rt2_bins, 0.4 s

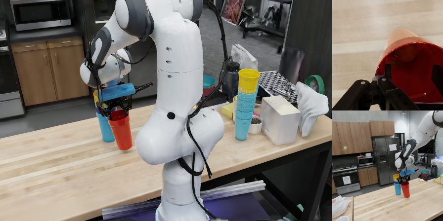R 469 102 158, -4 -13 -99, 1 99 -13, 56. Camera -673 245 867, 82 -25 -51, -29 -96 -1

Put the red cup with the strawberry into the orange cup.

0 129 124 202 138 128 128 25
